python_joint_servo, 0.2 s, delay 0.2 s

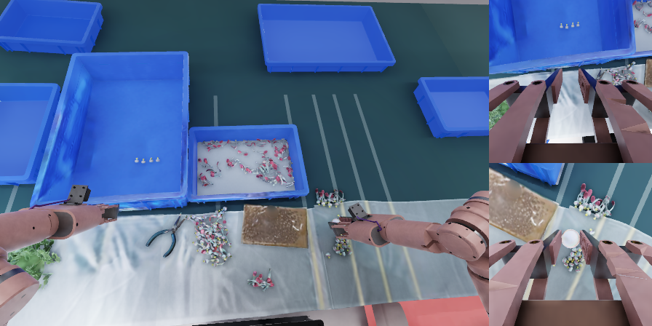R joints -42 78 74 -82 28 103 13, 519 -204 80, 29 10 -95, 35 -94 1, 28. L joints -136 -81 107 -101 -22 117 -35, 555 364 190, 37 -3 -93, -9 -100 0, 25. Camera 388 105 755, 43 -8 -90, -6 -100 6
right.servo_j([-0.732, 1.362, 1.294, -1.423, 0.493, 1.795, 0.230])
right.gripper.move(0.028)
left.servo_j([-2.380, -1.409, 1.867, -1.758, -0.383, 2.043, -0.604])
left.gripper.move(0.025)

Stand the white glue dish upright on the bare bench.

right.servo_j([-0.926, 1.120, 1.460, -1.675, 0.654, 1.876, 0.208])
right.gripper.move(0.017)
left.gripper.move(0.026)
